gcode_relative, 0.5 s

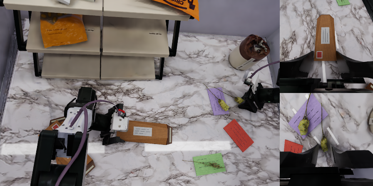R 438 -362 18, 29 48 -83, 84 -54 -2, 42. L 315 138 18, -9 -91 -40, -99 10 0, 80. Camera 144 210 858, 35 -15 -92, -3 -99 15

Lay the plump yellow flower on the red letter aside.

T1 G91 G1 X-5.2 Y1.1 Z31.6 A0.3 B1.0 C0.1 S42.5
T2 G91 G1 X0.0 Y0.0 Z0.0 A0.0 B0.0 C0.0 S66.7
